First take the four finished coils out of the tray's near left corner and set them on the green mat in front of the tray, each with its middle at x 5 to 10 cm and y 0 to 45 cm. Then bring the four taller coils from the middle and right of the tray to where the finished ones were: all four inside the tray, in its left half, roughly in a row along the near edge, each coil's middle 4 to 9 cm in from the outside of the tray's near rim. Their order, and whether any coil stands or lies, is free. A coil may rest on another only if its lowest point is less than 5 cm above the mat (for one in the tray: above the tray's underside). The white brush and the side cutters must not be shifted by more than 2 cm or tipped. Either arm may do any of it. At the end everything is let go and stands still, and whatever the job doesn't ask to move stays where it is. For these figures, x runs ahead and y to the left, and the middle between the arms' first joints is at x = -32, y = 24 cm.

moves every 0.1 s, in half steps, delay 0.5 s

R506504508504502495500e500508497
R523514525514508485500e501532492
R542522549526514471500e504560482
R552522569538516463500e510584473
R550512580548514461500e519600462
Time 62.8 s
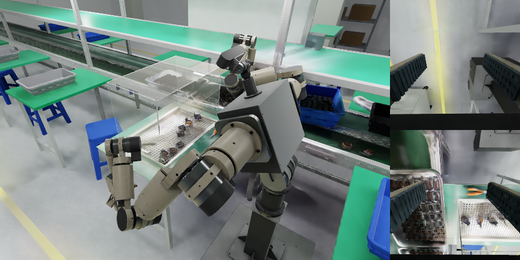C534 R574661587498600504442502419076e546628550 L421710413502600498557501582075e441673373

R539498585558510461500e531610451
R517488579561502469500e543612443
R490480569561494479500e552604438
R465478554558486488500e557590435
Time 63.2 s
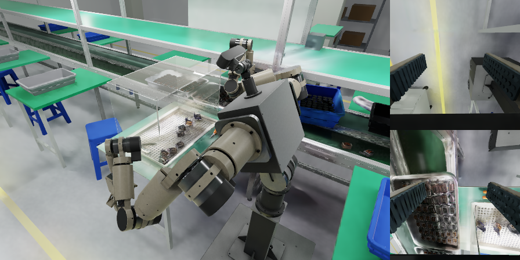C534 R581665597518596522438528427076e548639546 L421710413502600498557501582075e441673373

R448480534549482497500e559576438
R444484518538480502500e553556447
R451490508527482503500e543540457
R468496500515490504500e526522474
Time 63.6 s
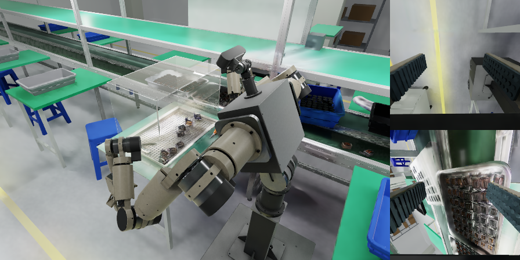C534 R584661617538566565448573456076e557662534 L421710413502600498557501582075e441673373

R489500498506496501500e510508490
hold
hold
hold
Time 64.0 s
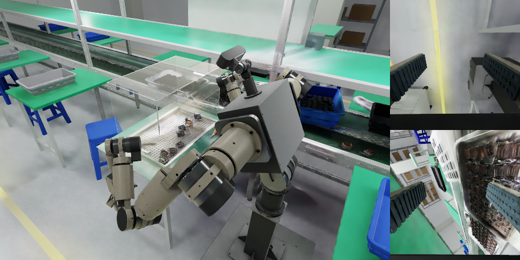C534 R574658620529547583452582470076e565673525 L421710413502600498557501582075e441673373

hold
R504498502502502499500e502502499
R512496506507504495500e509510496
R524492510513504488500e523522488
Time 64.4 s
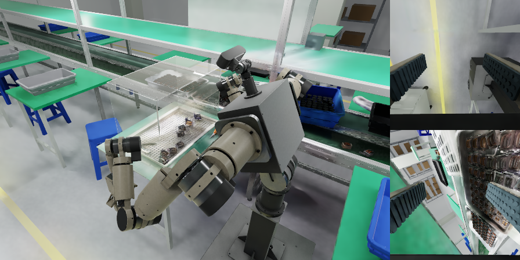C534 R573658620527545585452583471076e568675522 L421710413502600498557501582075e441673373

R531486512520504480500e538530480
R531480512525504477500e549536475
R524474510530500474500e560540470
R508472504533492467500e572540463
R486474498534484461500e583538458
R461482491533476460500e590532453
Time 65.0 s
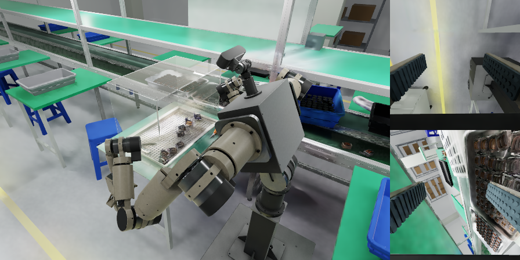C534 R577655622533534588458589482076e573679520 L421710413502600498557501582075e441673373

R437500481526468457500e594522450
R416524469519460454500e599512446
R399552454512452455500e604502446
R394584441503450456500e602492447
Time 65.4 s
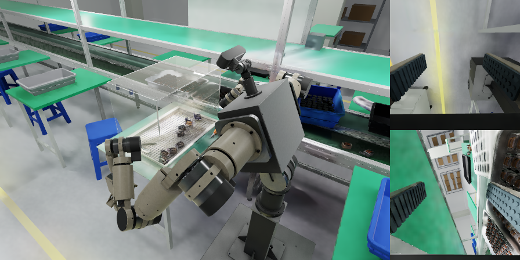C534 R579648624532502595481598504076e588686512 L421710413502600498557501582075e441673373

R398612426496448456500e596482449
R411634413488450459500e591474452
R433646406482454461500e583470458
R452644402479458463500e572466463
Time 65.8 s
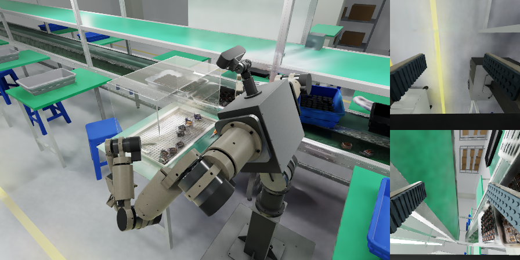C534 R560652617498480598510597520076e608689502 L421710413502600498557501582075e441673373

R473632404480466468500e561466469
R490612417481474474500e547470476
R499584437484482482500e534478483
R502548462490490490500e519486492
